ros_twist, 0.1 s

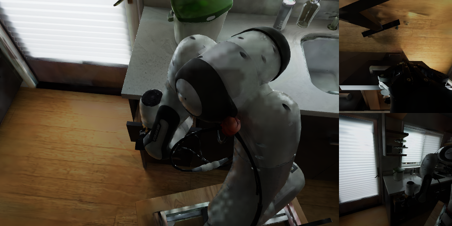R 357 198 -87, 5 -1 -100, 28 96 0, 0. Camera -125 238 881, 54 -11 -84, -19 -98 1

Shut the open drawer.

twist: {linear: {x: 0.139, y: -0.042, z: 0.000}, angular: {x: -0.07, y: -0.22, z: -0.01}}
gripper: {position: 0.000}
